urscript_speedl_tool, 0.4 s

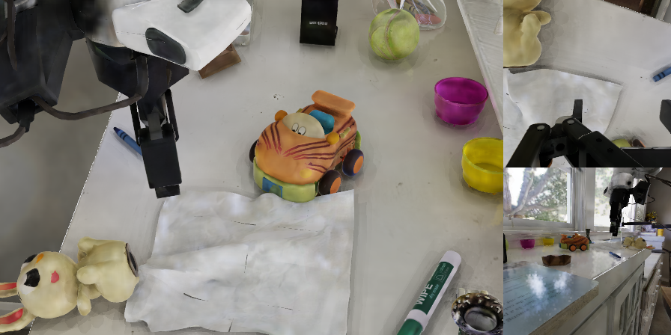R -81 419 538, 4 98 20, -19 -19 96, 76. Camera 487, 0 62 78, 100 0 0

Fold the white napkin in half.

speedl(in_tool([-0.076, -0.067, -0.012, 0.08, 0.09, -0.69]), a=5)
rq_move(89)
